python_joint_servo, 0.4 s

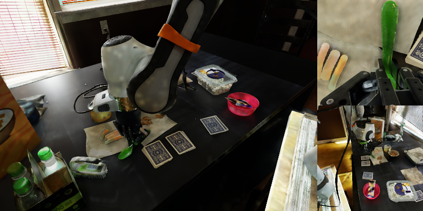R joints 12 34 9 -121 -12 154 -60, 529 218 16, 1 0 -100, -100 -2 -1, 16. Camera 209 495 486, 48 -64 -60, -82 -58 -3
arm.servo_j([0.206, 0.596, 0.163, -2.114, -0.201, 2.687, -1.055])
arm.gripper.move(0.016)

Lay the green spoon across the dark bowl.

arm.servo_j([0.196, 0.593, 0.172, -2.114, -0.193, 2.673, -1.065])
arm.gripper.move(0.000)
